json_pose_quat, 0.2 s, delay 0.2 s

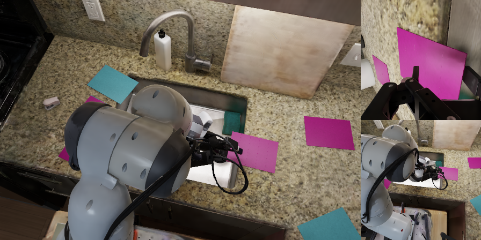R 402 -313 16, -2 -83 -56, 8 56 -83, 60. Camera -3 -165 1023, 46 5 -89, 12 -99 0
{"arm": {"position": [0.402, -0.313, 0.016], "rotation": [0.009, 0.043, 0.882, -0.469], "gripper": 0.060}}

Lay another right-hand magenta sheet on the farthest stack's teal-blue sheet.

{"arm": {"position": [0.404, -0.313, 0.013], "rotation": [0.014, 0.044, 0.884, -0.464]}}
